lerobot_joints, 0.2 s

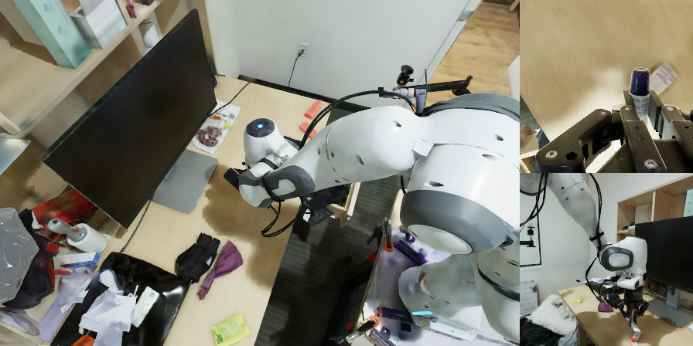R joints 17 28 -22 -122 19 147 87, 564 -63 62, 0 0 -100, 97 -26 0, 18. Camera 365 322 921, 24 -45 -86, -88 -47 0
{"j1.pos": 16.8, "j2.pos": 28.1, "j3.pos": -22.3, "j4.pos": -122.2, "j5.pos": 19.2, "j6.pos": 147.1, "j7.pos": 86.6, "grip.pos": 21}

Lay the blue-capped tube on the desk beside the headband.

{"j1.pos": 14.8, "j2.pos": 20.8, "j3.pos": -17.1, "j4.pos": -131.5, "j5.pos": 12.0, "j6.pos": 151.2, "j7.pos": 59.6, "grip.pos": 0}
